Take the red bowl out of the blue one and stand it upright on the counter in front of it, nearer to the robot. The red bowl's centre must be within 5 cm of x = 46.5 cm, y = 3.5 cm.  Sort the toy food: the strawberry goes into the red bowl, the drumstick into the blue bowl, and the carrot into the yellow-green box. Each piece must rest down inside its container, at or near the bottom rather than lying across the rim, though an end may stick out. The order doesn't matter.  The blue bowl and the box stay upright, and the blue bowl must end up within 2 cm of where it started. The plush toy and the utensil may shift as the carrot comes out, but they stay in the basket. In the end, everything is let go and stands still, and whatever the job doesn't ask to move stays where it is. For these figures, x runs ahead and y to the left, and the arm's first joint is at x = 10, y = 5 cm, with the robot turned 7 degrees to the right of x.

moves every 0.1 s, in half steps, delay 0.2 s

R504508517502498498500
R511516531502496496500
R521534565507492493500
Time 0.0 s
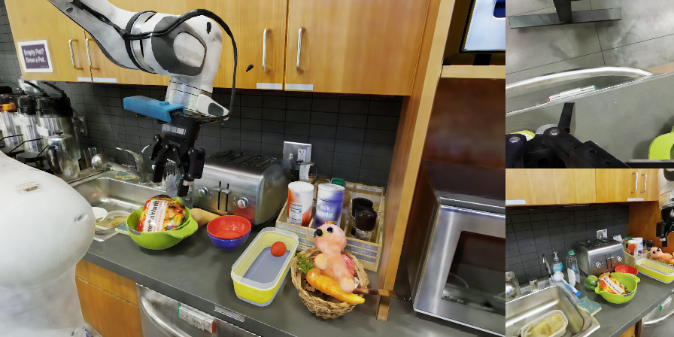C518 R454560384477596482422493563086e416457296

R528548590509490491500
R539562619509486489500
R545572640509482489500
R552578653509480487487
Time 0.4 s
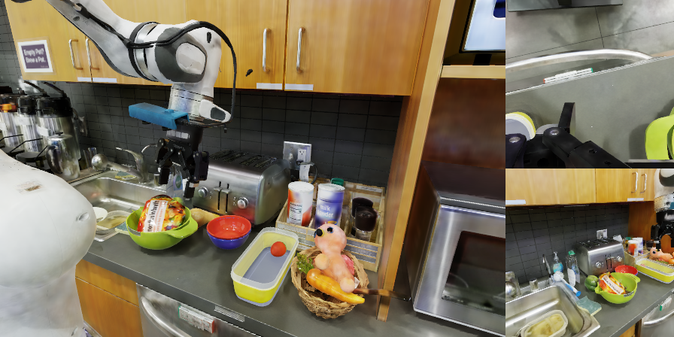C518 R458566395483598487420494559086e421455305

R555582659509480487488
R557584661511480487479
R556584663512480485488
R554578651511480487478
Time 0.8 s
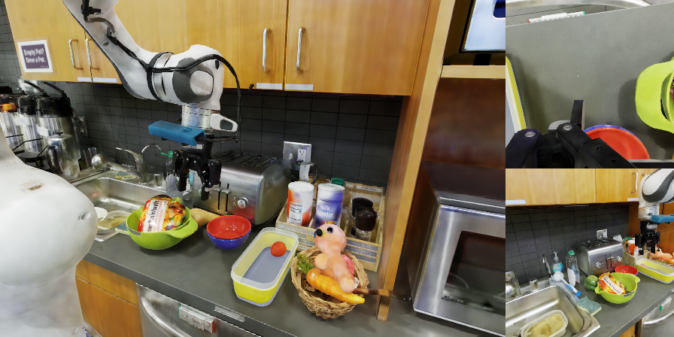C518 R464576414490599492415496553073e429454322

R547570638509482487488
R538554613507486491478
R532540592507488493487
R525526569505492494481
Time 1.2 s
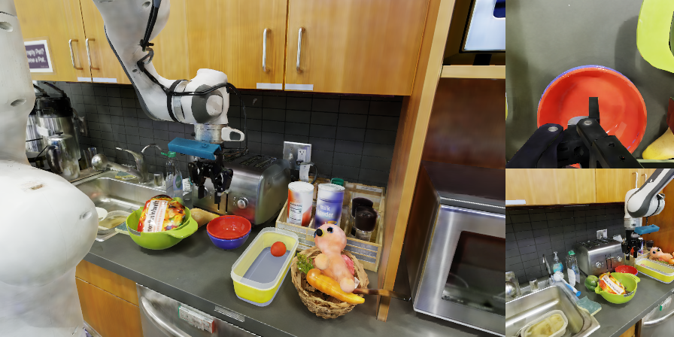C518 R470587433497600497411498545051e437457339

R520516553505494494489
R514508538505496494485
R511502529505496494492
R508500521502498496494
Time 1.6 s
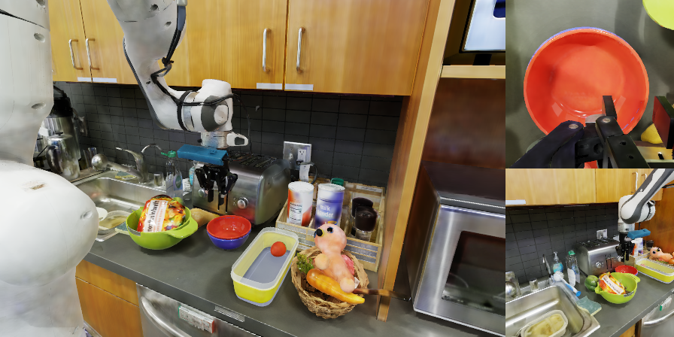C518 R473591440498600498410499543032e441460347

R506498517
R507496513
R507496511
R505496511
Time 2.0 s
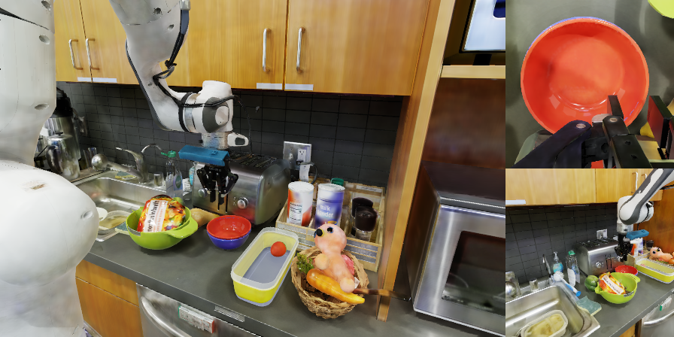C518 R473591441498600499410499543026e442460348

R505496511
R505498509
R503500506
hold
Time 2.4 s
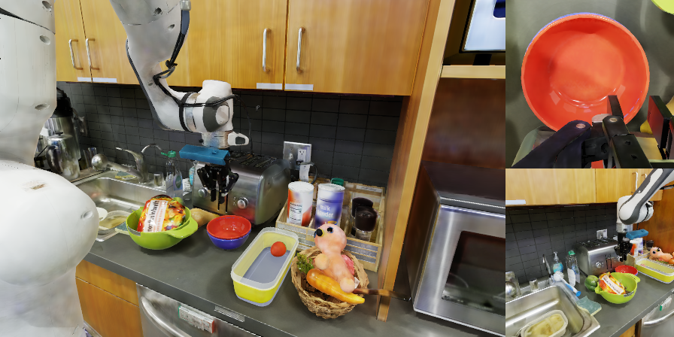C518 R474591442499600499409500542026e442460349

hold
hold
hold
hold
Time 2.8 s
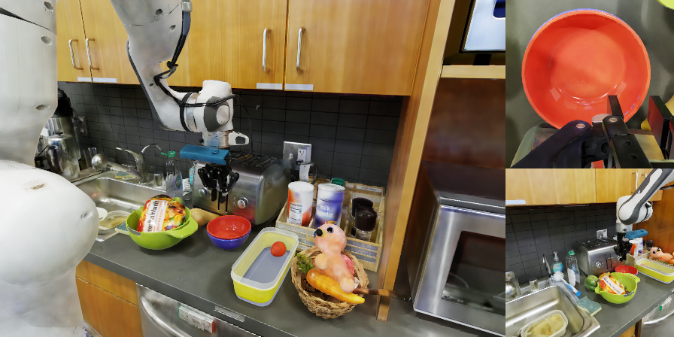C518 R474591443500600499409500542026e442461349

hold
R489516505
R479534512
R466560518
R459580524
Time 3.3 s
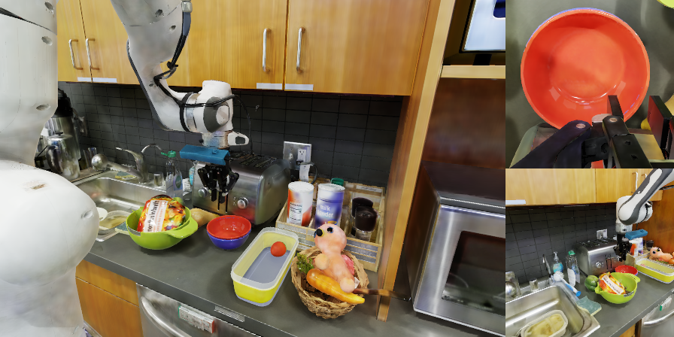C518 R472593444500600500409500542026e443462351

R466584518
R476578513
R489566509
R497554506
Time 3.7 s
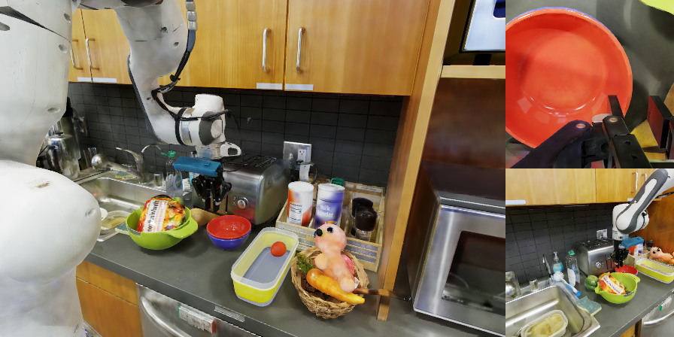C518 R467604446500600500409500542026e444465356

R502540504
R504530502
R506516503
R506506501
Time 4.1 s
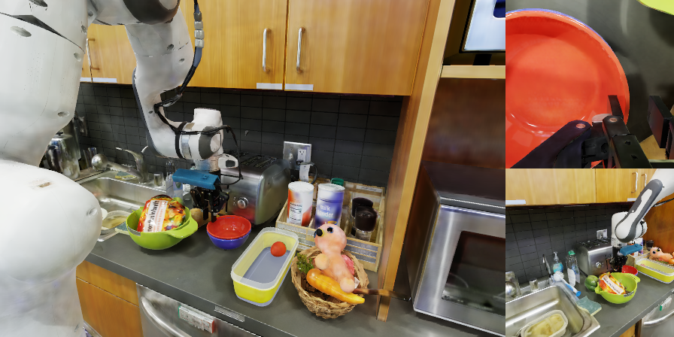C518 R466611447499600499409500542026e446468361

R506500501
R506498499
R506498499
R506500497
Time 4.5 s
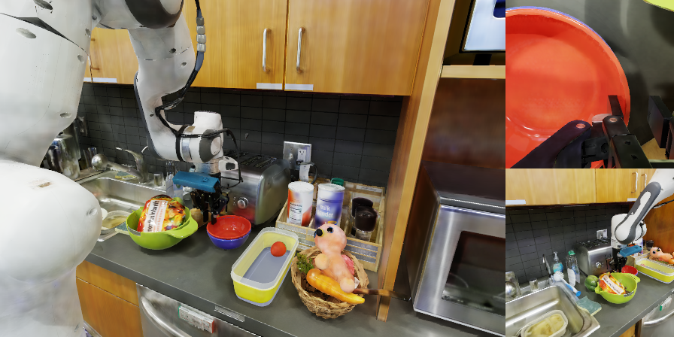C518 R466612447499600500409500542026e446469362

R504500496500500498474
R504498498500500498474
R502498498500500498477
R498498498500500500487
R498498498500500500494
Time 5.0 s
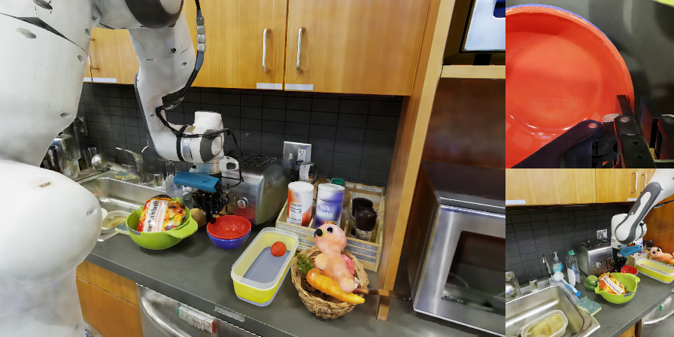C518 R467612447500600500409500542006e446469362

R498498498500500500494
R495484493498500504494
R491470491495500506494
R488450485493500509494
R482434478491500511494
R477416471491500513494
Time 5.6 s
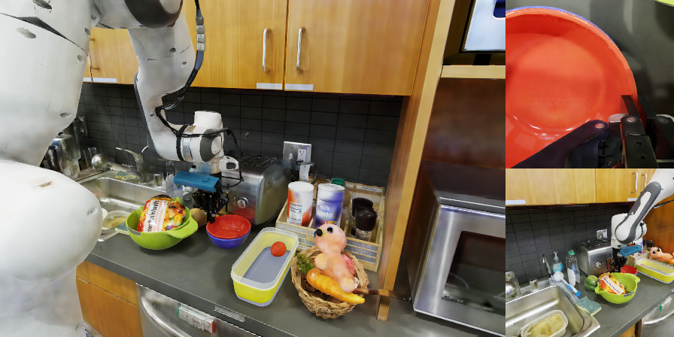C518 R467610446500600498410501543006e445467360

R474406465491498513494
R470396446497496510494
R468392428502496504494
R460412385504496500494
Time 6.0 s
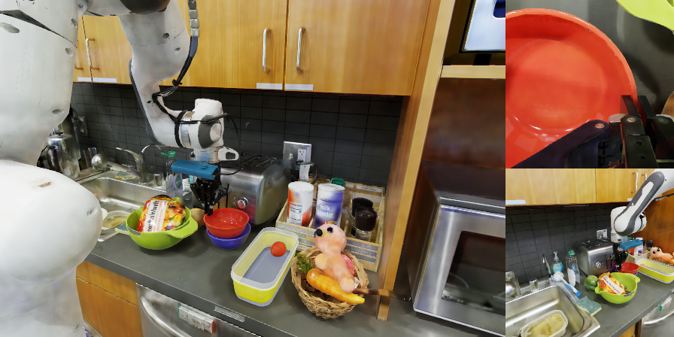C518 R465599444498600496410500543006e442463353

R455434346504496500494
R454462320504496500494
R456480312506498501494
R464490333508498499494
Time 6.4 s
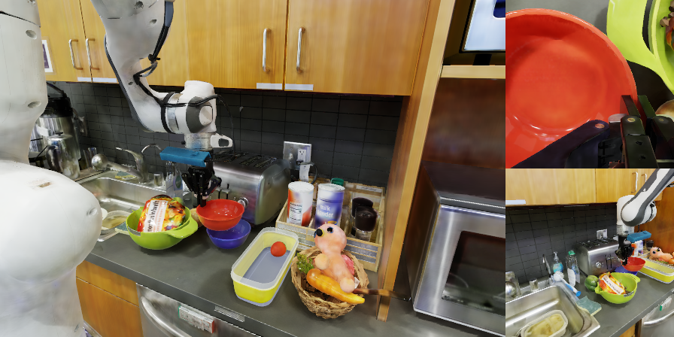C518 R460591427499600496410501543006e435456337

R472492356508498499494
R480492393508498499494
R485490422506498499494
R490490449506496501494
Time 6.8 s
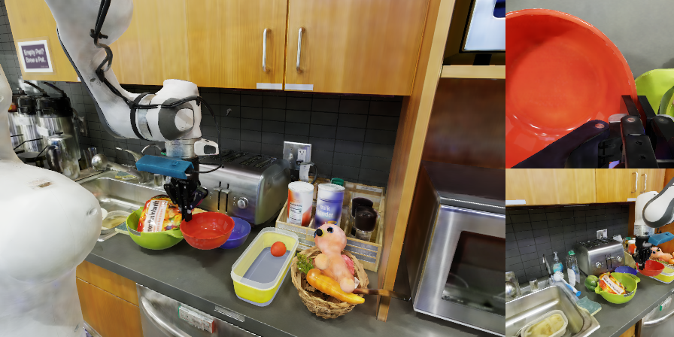C518 R456591409500600497410501543006e428453323

R492492465506496501494
R494492479506496503494
R495494487504498502494
R497494494
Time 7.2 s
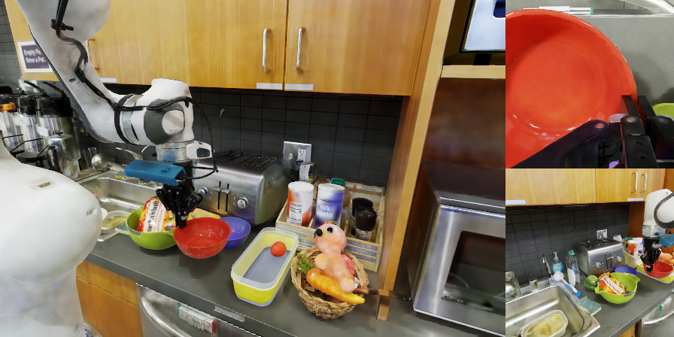C518 R455590403501600498410502543006e425453315

R496496496
R496496496
R496496496
R498496496
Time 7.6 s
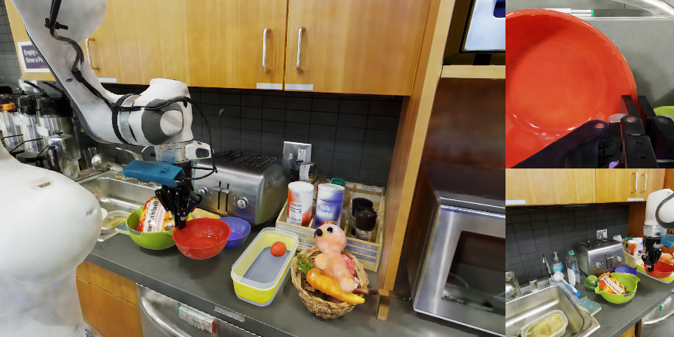C518 R455590402501600499410502543006e424453314

R500496496
R502496498
R502498498
hold
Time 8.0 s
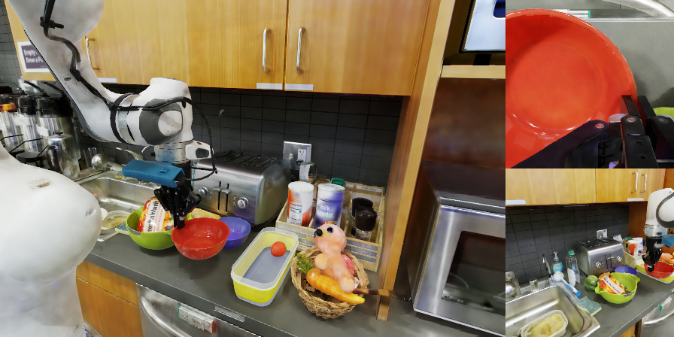C518 R454590402500600500409500542006e424453313

hold
hold
hold
R498522500
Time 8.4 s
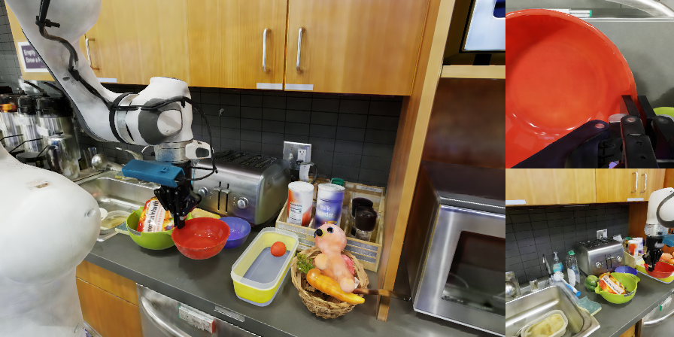C518 R455590402500600500409500542006e423453313

R498542500498500500494
R498578500496500498494
R498606500492500497494
R498612500490500497494
R498608502490502499494
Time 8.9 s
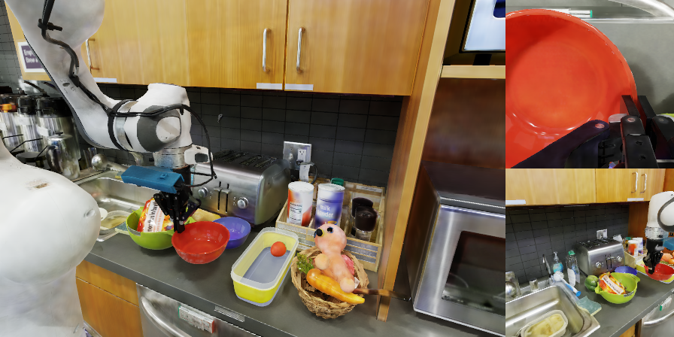C518 R454598401502600500409501541006e426454320

R497590506492502499494
R499572510494502499494
R501554512
R502542514
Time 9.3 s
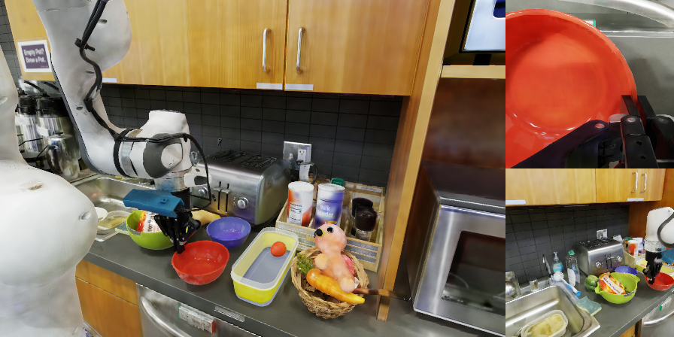C518 R454610399502600497409503541006e431454331

R502528514
R500520514
R501514512
R501510512
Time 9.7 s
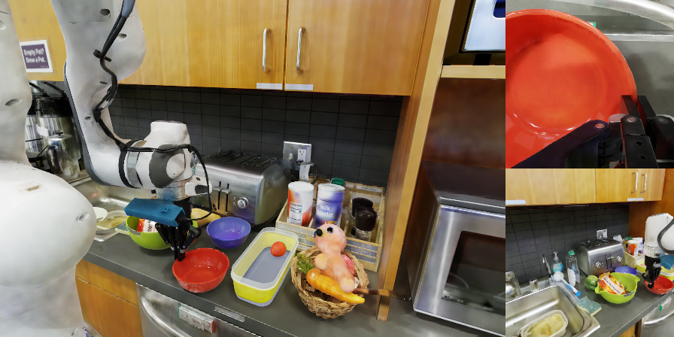C518 R454613400502600497409503541006e434455336

R501510510498502498518
R501510510498502498518
R501488508498502500517
R501468506498502500508
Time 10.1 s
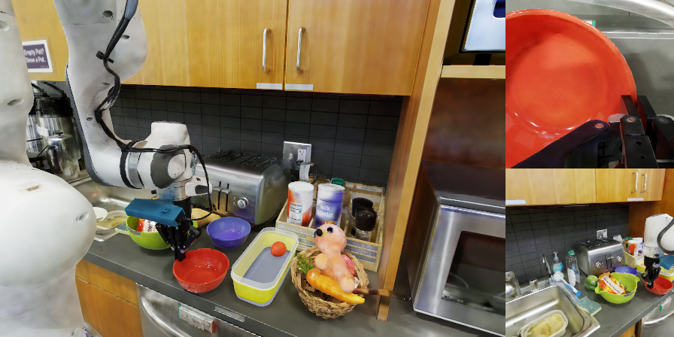C518 R454613400502600496409504541016e434456336

R502436502
R500408498
R497378508
R492358519
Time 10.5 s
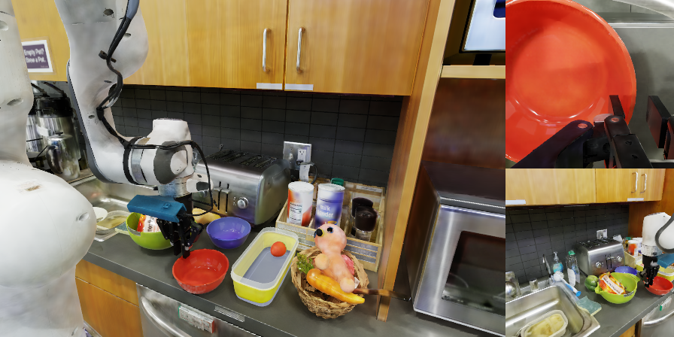C518 R456607403503600496410505543024e432455332

R486380557504514502505
R480410590508532505505
R474456622509548507515
R472492642507554511511
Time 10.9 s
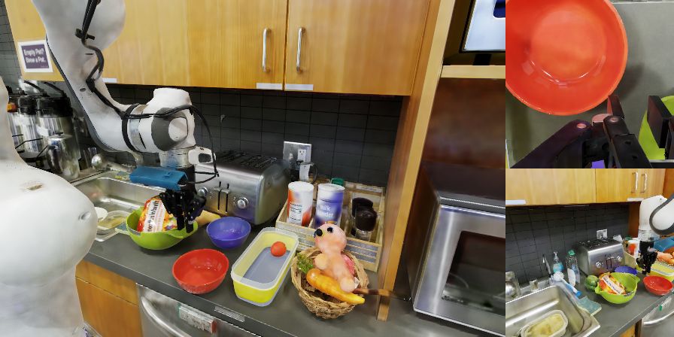C518 R457590413505600500414504551030e428454326

R473518656505558513519
R477532669505558513511
R484536663505554511519
R489534656505550509510
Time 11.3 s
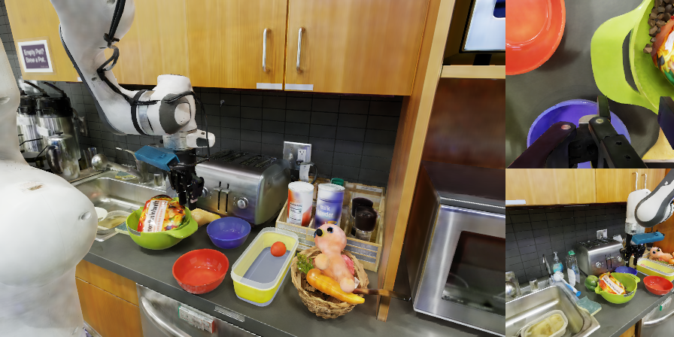C518 R454589431502600504429499571050e432455334

R488530625503540506519
R487522603502530504511
R488514575502522502517
R490508553500516502508
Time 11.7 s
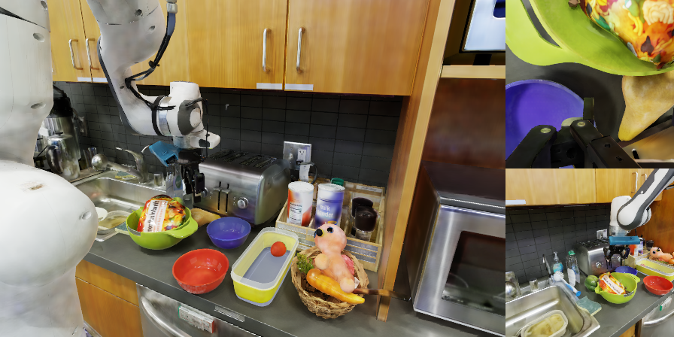C518 R453593451500600507447494585069e439460349

R494504534500510500513
R496502520498506500506
R497500510498504498505
R496500504
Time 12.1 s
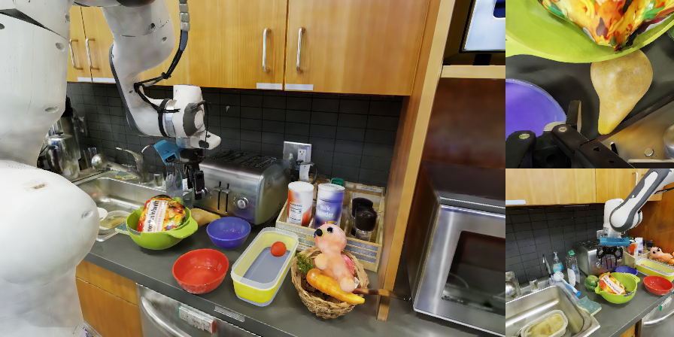C518 R452594458500600509454492588084e441463355

R494500499
R494500499
R494500497
R496500498
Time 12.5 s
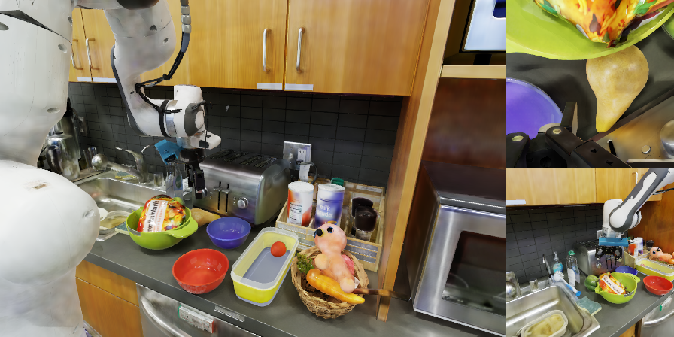C518 R452594459500600509455492589084e441464355

R496500498
hold
hold
hold
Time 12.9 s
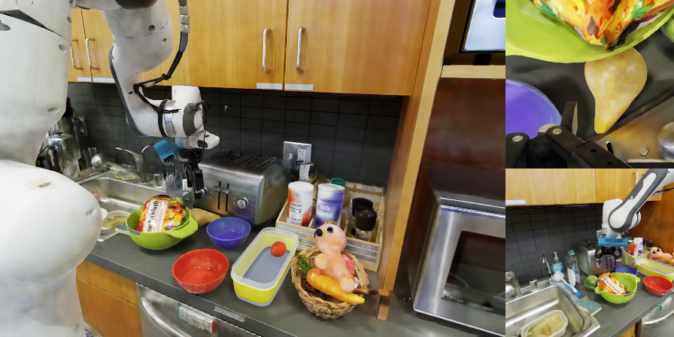C518 R451594459501600508454493589084e440464356

hold
hold
hold
hold
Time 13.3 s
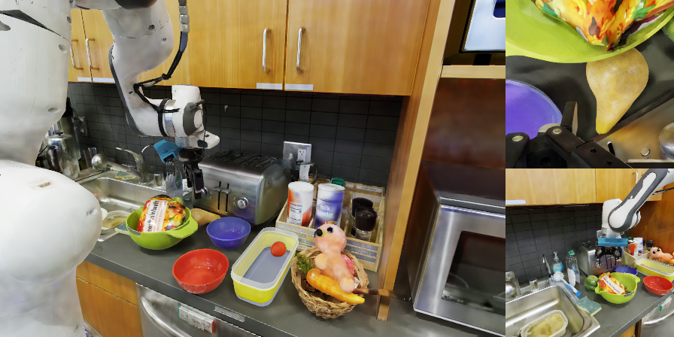C518 R452594458501600507454494589084e441464357

R502520502498500502500
R503542506496498502500
R505576511494498503500
R506600517492498503500
R504608519496500504500
R502608522
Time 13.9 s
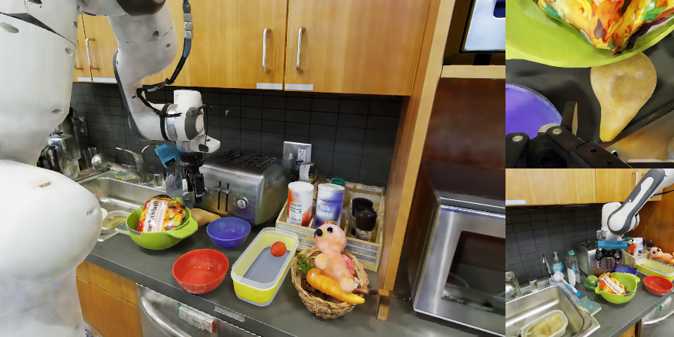C518 R452601458500600503454497589084e442467360

R500590520
R498572518
R496548516
R498532514
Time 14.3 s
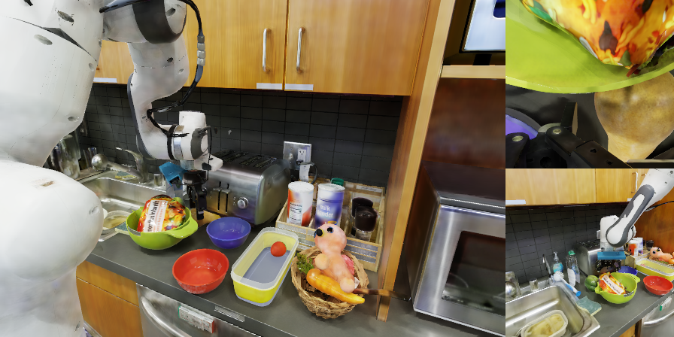C518 R452616458499600501454499589084e445473369

R498516514
R499506512
R499500512
R499498510
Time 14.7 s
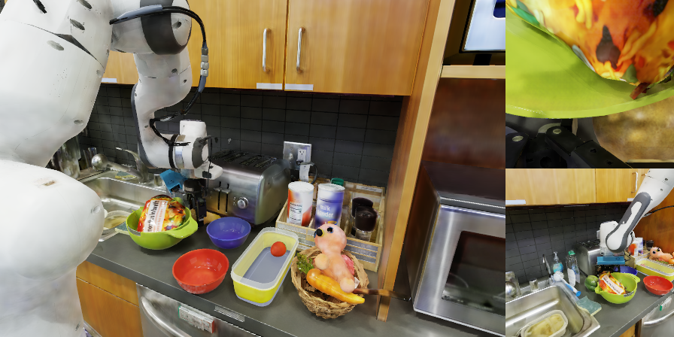C518 R452620459499600501454499589084e446476372

R501500508
R501500508
R500500504504500500460
R498502502502500500460
